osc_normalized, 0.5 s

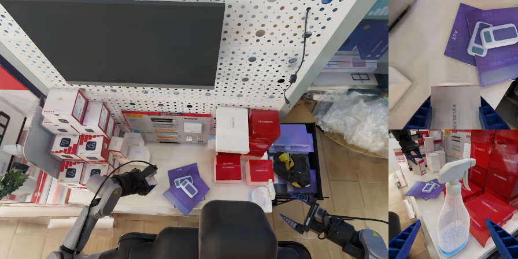R 199 -320 203, 48 83 -29, 87 -50 0, 91. L 291 268 116, 33 -43 -84, -80 -60 0, 52. Camera 78 55 1200, 41 2 -91, 5 -100 0

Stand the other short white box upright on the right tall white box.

[0.000, 0.000, 0.000, 0.000, 0.000, 0.000, -0.79, 0.051, 0.013, 0.135, 0.000, 0.000, 0.000, 0.78]
